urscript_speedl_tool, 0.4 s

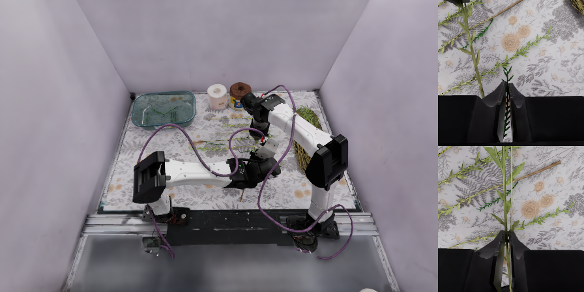R 152 706 471, 16 92 36, 94 -2 -35, 6. L 143 710 336, 39 57 72, 86 4 -50, 4. Camera 850, -2 86 52, 100 3 0

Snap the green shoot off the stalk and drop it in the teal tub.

speedl(in_tool([0.000, 0.002, 0.002, 0.00, -0.01, 0.00]), a=5) # right
rq_move(255) # right
speedl(in_tool([0.028, 0.040, -0.066, 0.22, -0.03, -0.16]), a=5) # left
rq_move(255) # left
